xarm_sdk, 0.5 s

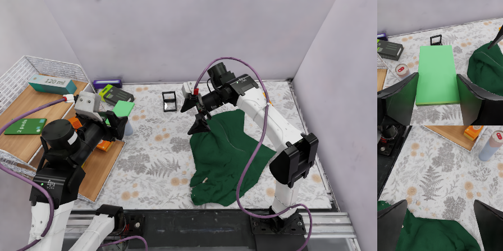R 300 31 289, -23 88 -41, 96 27 4, 92. L 250 240 394, 94 -29 -15, -29 -96 4, 56. Camera -121 7 903, 55 2 -84, 0 -100 -3
right.set_servo_cartesian([300.5, 31.1, 289.4, 174.5, -65.8, 110.7])
right.set_gripper_position(846)
left.set_servo_cartesian([250.3, 239.7, 394.4, 166.3, -81.1, -3.3])
left.set_gripper_position(518)

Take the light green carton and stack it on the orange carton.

right.set_servo_cartesian([280.6, 32.2, 293.9, 182.0, -67.4, 107.0])
right.set_gripper_position(848)
left.set_servo_cartesian([237.2, 182.3, 350.4, 174.4, -85.2, -41.8])
left.set_gripper_position(142)
